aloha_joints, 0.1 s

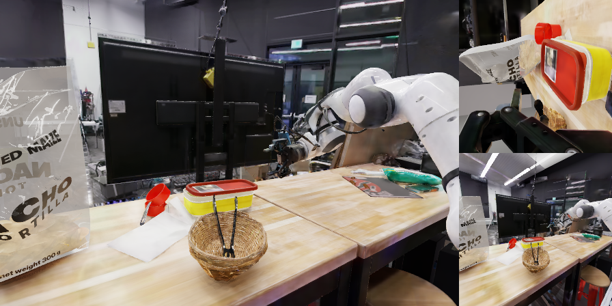R joints -16 40 -20 -82 77 70 143, 653 -74 140, 13 97 -21, -5 -20 -98, 88. Camera -32 604 345, 79 -58 -18, -59 -81 4
[-0.273, 0.694, -0.349, -1.427, 1.351, 1.227, 2.498, 1.00]

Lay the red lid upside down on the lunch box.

[-0.255, 0.647, -0.355, -1.508, 1.354, 1.251, 2.511, 1.00]
